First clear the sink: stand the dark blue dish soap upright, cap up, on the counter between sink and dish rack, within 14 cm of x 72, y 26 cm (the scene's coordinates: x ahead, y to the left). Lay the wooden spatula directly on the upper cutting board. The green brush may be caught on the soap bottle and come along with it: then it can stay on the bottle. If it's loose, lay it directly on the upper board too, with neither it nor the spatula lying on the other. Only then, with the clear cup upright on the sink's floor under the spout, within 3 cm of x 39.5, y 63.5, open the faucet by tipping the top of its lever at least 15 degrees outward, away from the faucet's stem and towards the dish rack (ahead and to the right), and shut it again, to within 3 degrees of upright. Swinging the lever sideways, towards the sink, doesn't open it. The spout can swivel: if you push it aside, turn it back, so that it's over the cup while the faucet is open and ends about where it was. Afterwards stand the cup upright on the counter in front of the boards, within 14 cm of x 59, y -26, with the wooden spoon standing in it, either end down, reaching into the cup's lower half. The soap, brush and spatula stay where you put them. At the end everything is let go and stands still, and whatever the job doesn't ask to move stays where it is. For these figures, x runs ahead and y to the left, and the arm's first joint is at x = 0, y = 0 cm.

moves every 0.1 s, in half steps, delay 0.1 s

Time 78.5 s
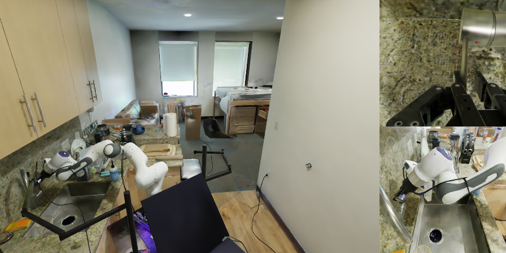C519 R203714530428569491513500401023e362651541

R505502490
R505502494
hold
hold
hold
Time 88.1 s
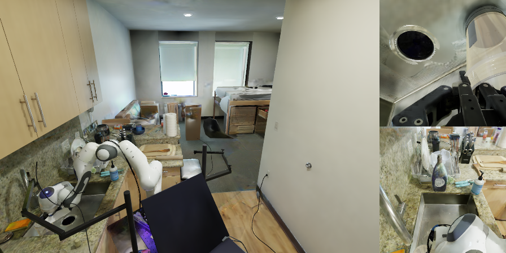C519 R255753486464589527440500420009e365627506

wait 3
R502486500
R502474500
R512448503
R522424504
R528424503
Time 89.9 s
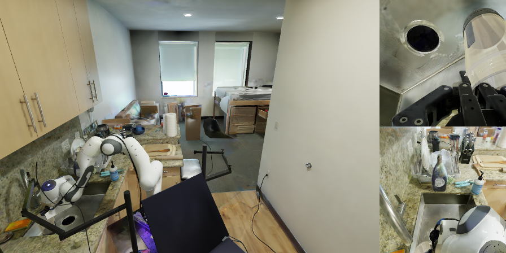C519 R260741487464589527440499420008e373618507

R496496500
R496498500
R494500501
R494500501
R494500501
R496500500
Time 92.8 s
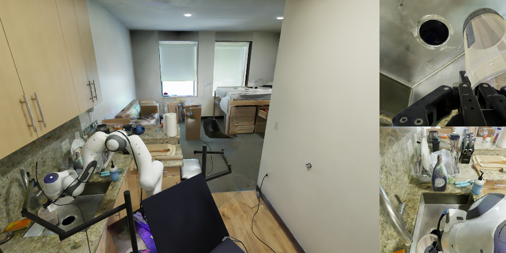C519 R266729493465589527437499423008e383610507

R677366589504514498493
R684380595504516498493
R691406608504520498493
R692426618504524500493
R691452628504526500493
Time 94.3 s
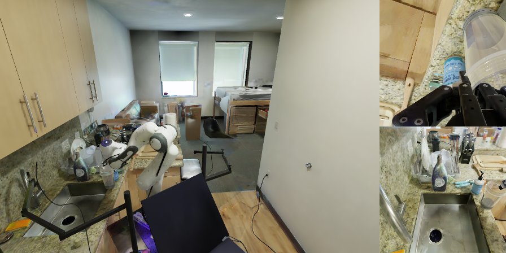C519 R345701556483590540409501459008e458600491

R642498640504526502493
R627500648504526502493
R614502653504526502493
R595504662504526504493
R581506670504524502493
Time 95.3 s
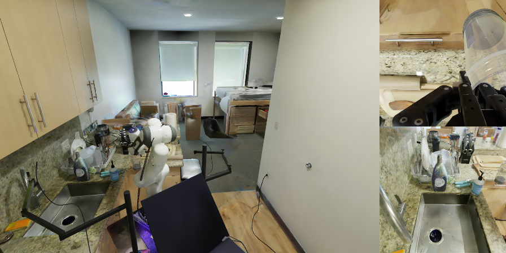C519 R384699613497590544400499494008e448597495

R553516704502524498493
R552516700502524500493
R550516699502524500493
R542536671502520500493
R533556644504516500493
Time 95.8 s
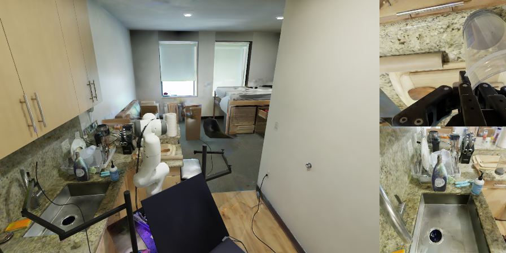C519 R395700645504590543400500510008e431595517

R519570596504510500493
R509576559
R505560533
R504542520
R505518514
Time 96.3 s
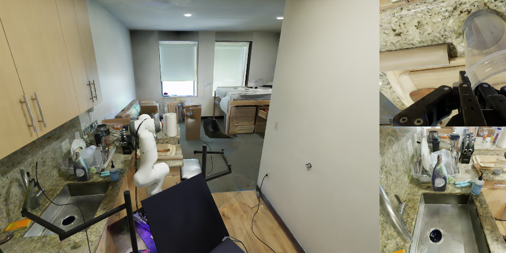C519 R397713658508590543401502514008e420599533

R505504513506502505493
R505500511504502504493
R505500509504502504493
R505500509504502504493
R505500509504502504493
R505500509
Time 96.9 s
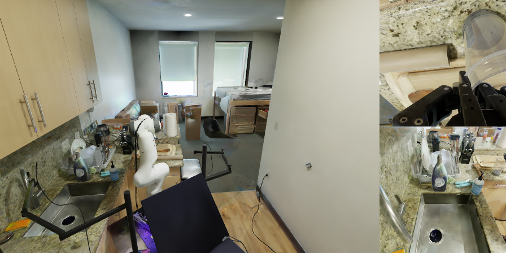C519 R398714659508590543401502514008e419600534

R504500504
hold
hold
hold
hold
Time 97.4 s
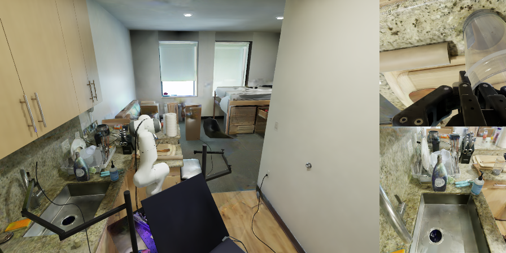C519 R398714661507589545401500516008e418600535

R500500498500498500540
R500500496500500500540
R500500496500500500540
R500502496498500500540
R500502496498500500533
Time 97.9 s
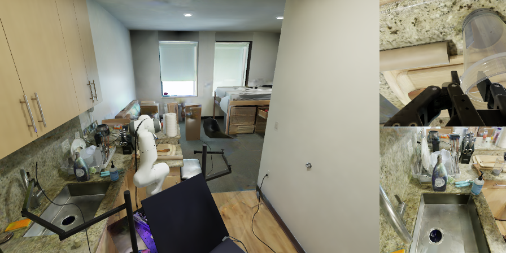C519 R398714661507589545401500515035e418600535

R500502496498500500523
R500502496500500500514
R500502496
R500502496
R500502496
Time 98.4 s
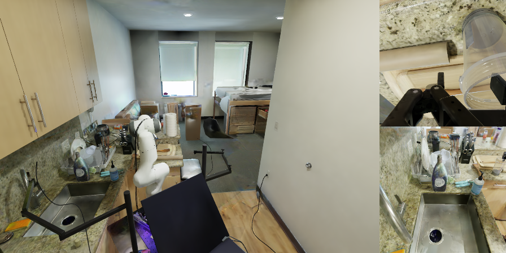C519 R398714661507589545401500515063e418600535

R500502496
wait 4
R500486498
R500476496
R499444494
R499418488
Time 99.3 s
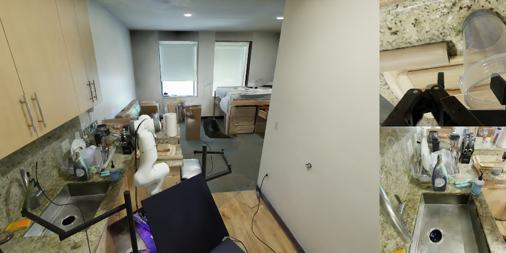C519 R398713661506589545401499515063e419600534

R481396484492498497500
R463382485486494497500
R412406498474484496500
R367440510464478497500
R331476522456472498500
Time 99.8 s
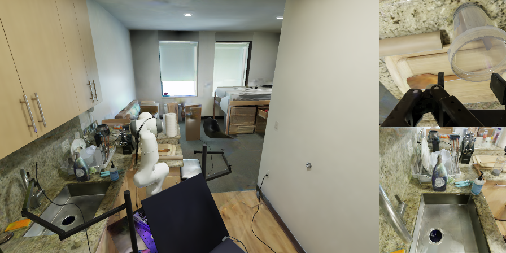C519 R392696659504591541401500511063e422598528

R316502537452470496500
R310516551450468495500
R308522558450468493500
R322552560454470496500
R336580559460474496500
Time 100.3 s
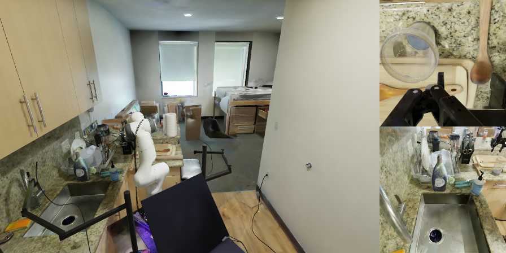C519 R361693660500599515400501493063e408606541

R387616552472482497500
R432644540480488498500
R467640527486494501500
R482620518490496503500
R484580517495498506500
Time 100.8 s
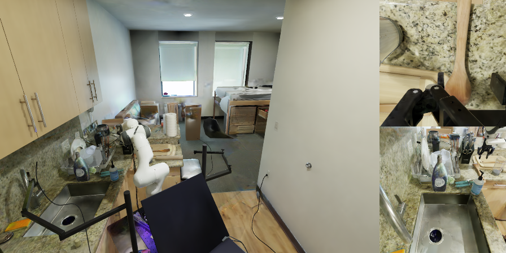C519 R346715665503600501401503484063e395623557

R483550512497498506500
R481526508497500506500
R480512504497500506500
R482508504497500506500
R482506504497500506500
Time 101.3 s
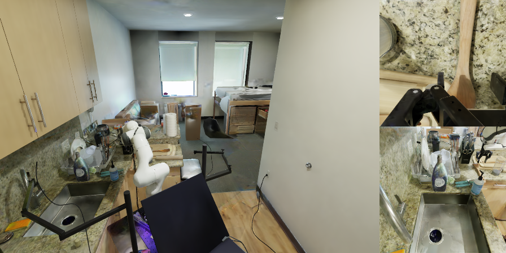C519 R346722666503600501401503483063e394627560

R482506504497500506500
R482506504497500506500
R486506505
R491508505
R495506506
R500504502
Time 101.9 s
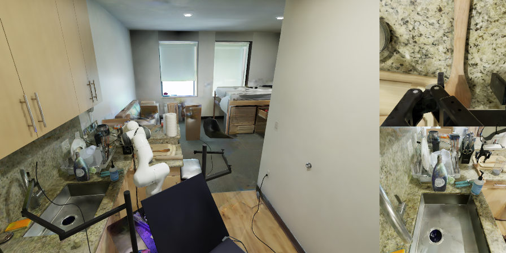C519 R344723666500600500401500484063e394628561

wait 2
R500496496
R500496496
R503498494
R503498494
R503498494
R503498494
R502498496
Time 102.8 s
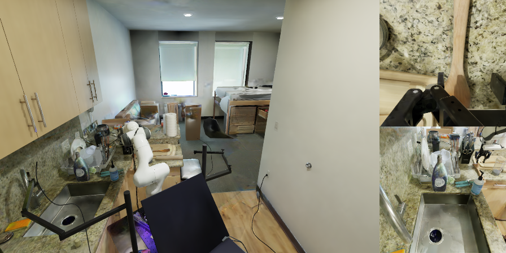C519 R344723667500600500401500483063e394629561

R502498496
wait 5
R502506496
R503516494
R505542488
R507566485500502500500
R505590484
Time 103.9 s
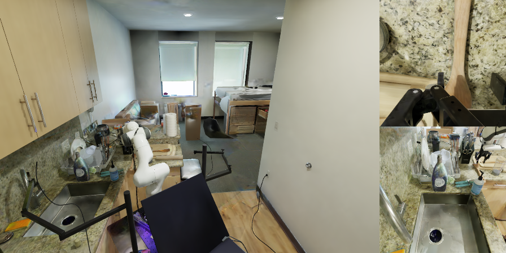C519 R344725666501600498401500484063e394629562

R503604490
R500602496
R498594502506502503500
R495572506506502503500
R495554508506502503500
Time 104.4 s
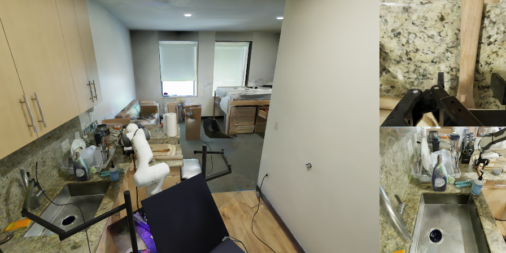C519 R346740663502600497401501484063e392632563

R495532508506502503500
R495520508506502505500
R493514507506502505500
R495512508506502505500
R495514506
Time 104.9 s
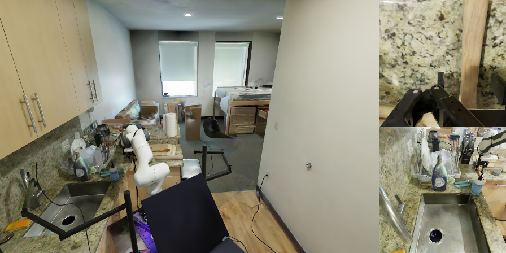C519 R346744663502600498401501484063e392634564

R495514506
R498512504
R498508502
hold
hold
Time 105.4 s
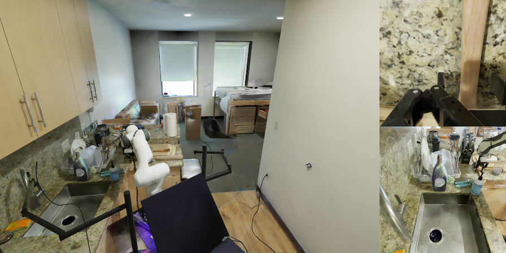C519 R345746664500600500401500484063e392634564

hold
hold
R500498500498502500460
R500498500498500500460
R500498500498500500460
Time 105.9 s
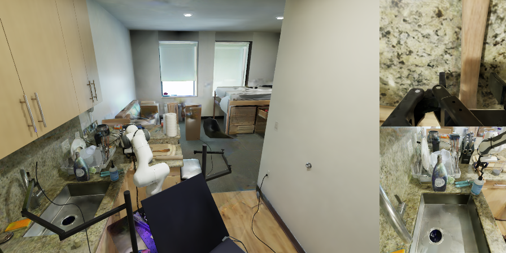C519 R345746664500600500401500485054e392634564

R500498500500500498460
R500498500500500498462
R500498500500500498472
R500498500500500498475
R500498500500500498475
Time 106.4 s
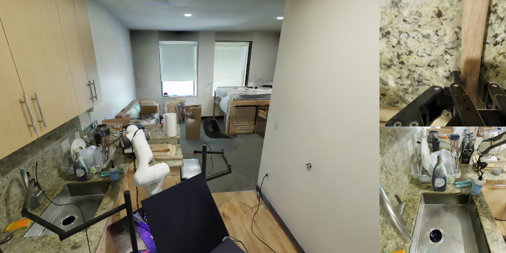C519 R345746664500600500401500485025e392634564

R500498500500500498475
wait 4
R502486500
R502474500
R504440498
R507408495
R512364481504504498490
R515332467508506499490
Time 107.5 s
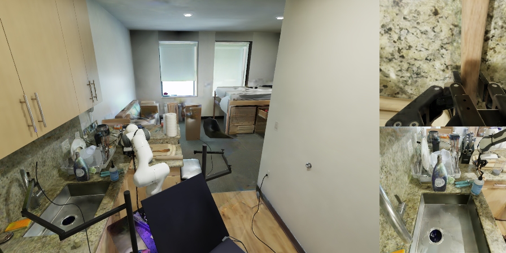C519 R344739664499600500401499485025e393631562

R520320454512508499490
R524324438512508499490
R528352434510506499490
R530380437508506499490
R529422446506504499490
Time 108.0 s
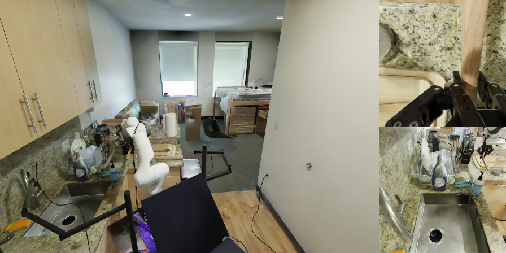C519 R343707660498600508401499488025e398617551

R528452458504504496490
R525482470
R522498478
R520506484
R517506488
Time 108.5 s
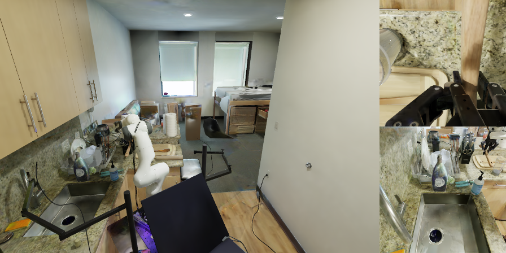C519 R344698656498600510401499490025e402610545

R515504489
R515502491
R511500491
R507498493
R502498496
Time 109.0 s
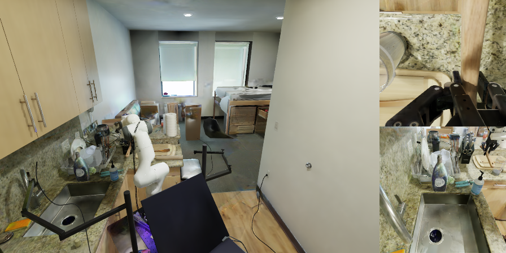C519 R347698654500600509400501490025e402610544

hold
R498500504
R497502508
R497502508
R497502506
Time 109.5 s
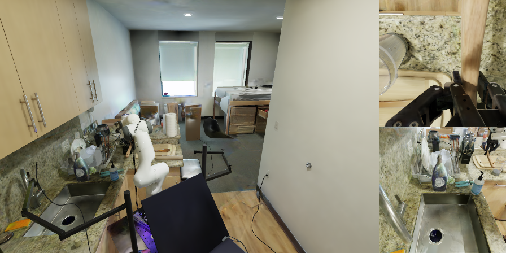C519 R347698654500600510400501490025e403609543

R498502504
R498502504
R498502504
R500502504
R500502504
R498502502
R498502504
R498502504
R498502504
R498502504
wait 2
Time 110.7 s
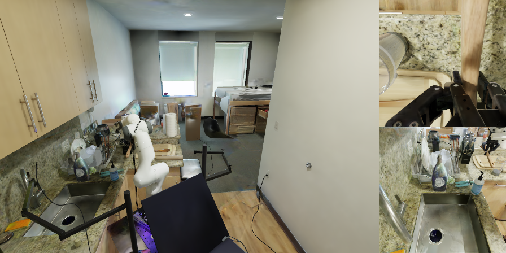C519 R347698654500599510400501490025e403609543

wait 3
R508490505504502500490
R515484507508506499490
R541464516520514496490
R563446518533520495490
R585424514545526494490
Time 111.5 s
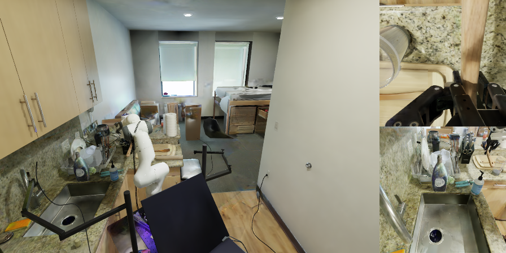C519 R349696659502599517400503494025e403608543

R600414505551530493490
R607408496553532493490
R607410490555534495490
R607416490555534497490
R607420492555532497490
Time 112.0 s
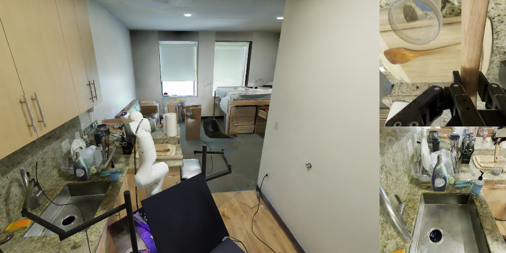C519 R366678668516586549402509517025e411601533

R605424496555532497490
R603426498555532497490
R595434499555530493490
R588442500555530491490
R581468497554530483490
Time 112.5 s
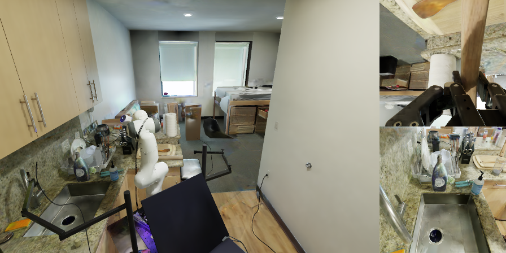C519 R384662673534559573408504539025e419597526

R573488495552532479490
R551540489536526483490
R529586487523520488490
R515616485509512495490
R509628485502508496490
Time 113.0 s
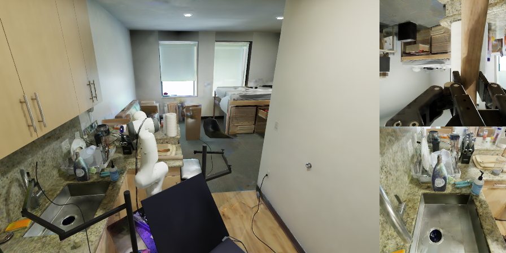C519 R394664675549535579415499553025e417598528

R507620485498506498490
R507610485496504500490
R505594486
R505584486494500501490
R505572488494498503490
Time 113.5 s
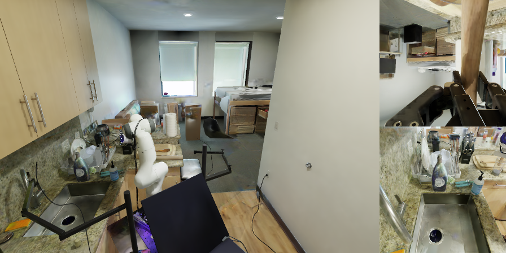C519 R394685674552535577417500556025e410602534

R505562488494498503490
R509552491494498503490
R511544491494498503490
R511532491494500501490
R513522491
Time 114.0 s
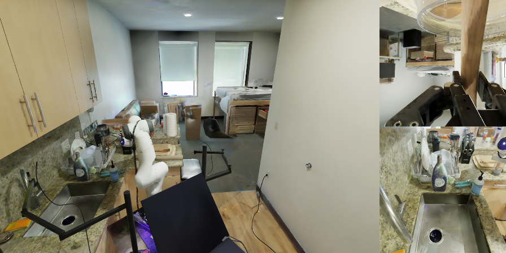C519 R393694674552538577417500556025e406604537

R511514491
R511510491
R511510491
R511510491
R509510491
R507508491
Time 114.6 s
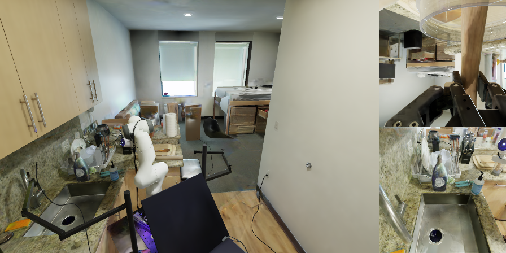C519 R394695674552538577417500556025e406604537

R503504492
R501500494
R499496494
R500494496
R500494496
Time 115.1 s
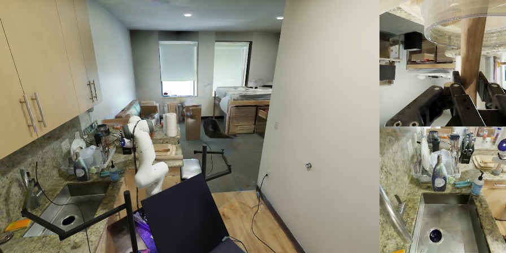C519 R395697673552539576417501556025e406604537

R502496496
hold
hold
hold
hold
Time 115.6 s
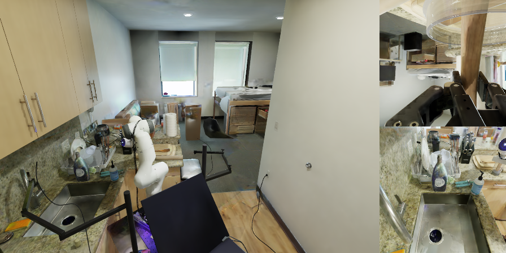C519 R395696672551539576417500556025e407604537

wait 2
R500500502500498500540
R500500502500498500540
R500500502500498500540
R500500502500498500532
R498500502500498500522
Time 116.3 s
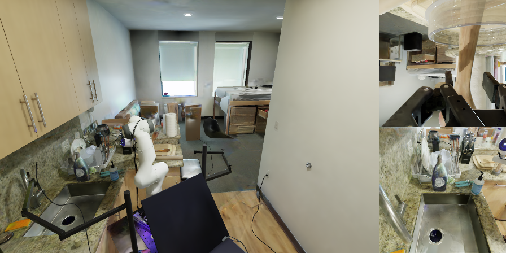C519 R395696672551539576417500556049e407604537

R500500502500500500512
hold
hold
hold
hold
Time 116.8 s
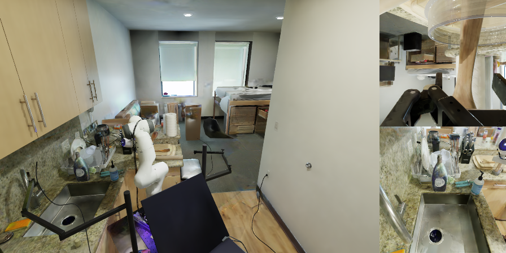C519 R395696673551540576417500556067e407604537

hold
hold
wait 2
R495494493
R489488487
R479470468
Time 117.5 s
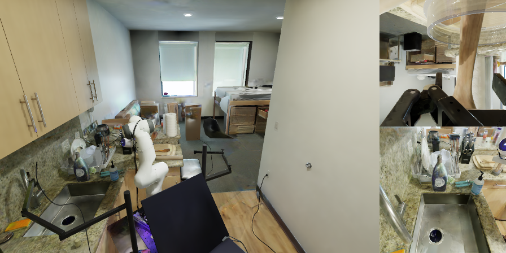C519 R395696673551540576417500555067e408604536

R468456451
R464432434500502498505
R465414420498504498505
R467394419498504498513
R473380419496506498509
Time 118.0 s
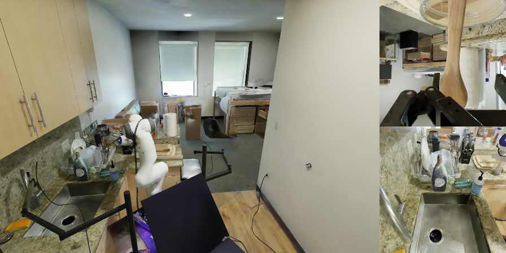C519 R388686667549539578416499554073e411600531

R483390428496506498513
R490404437496506498506
R497436449496506498506
R502462460494506497500
R505488470494506497500
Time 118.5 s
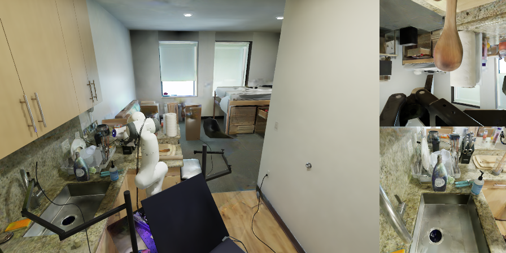C519 R383666659549538579415498553088e420596521

R504502476494506497500
R504508478496506498500
R504510480496506500500
R504508480496506500500
R504508480496506500500
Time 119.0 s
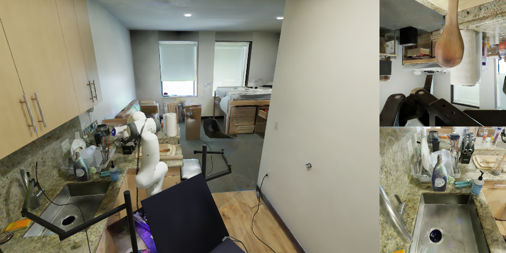C519 R383664658549538578415499553089e421596520

R501506484496506498500
R501504488
R502502496
hold
R504500504
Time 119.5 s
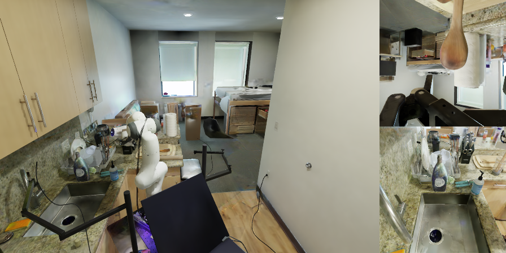C519 R383665655551539576417501556089e421596520

R502500504
hold
hold
hold
hold
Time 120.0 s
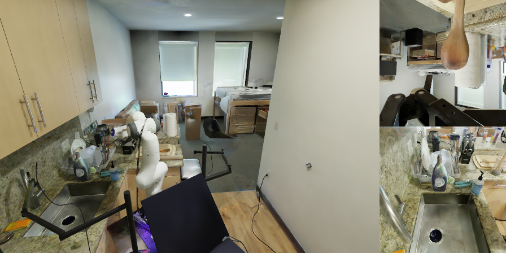C519 R384665655552539576417501556089e421596520

hold
hold
hold
hold
hold
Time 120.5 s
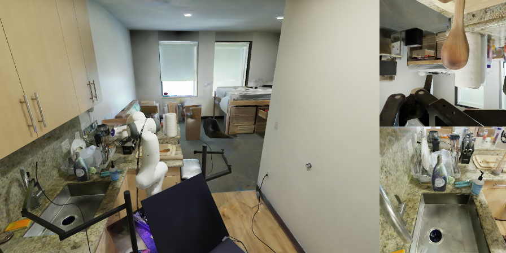C519 R384665655552539576417501556089e421596520

hold
hold
hold
hold
hold
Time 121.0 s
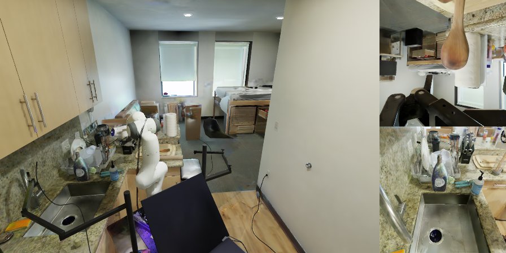C519 R384665655552539576417501556089e421596520

done
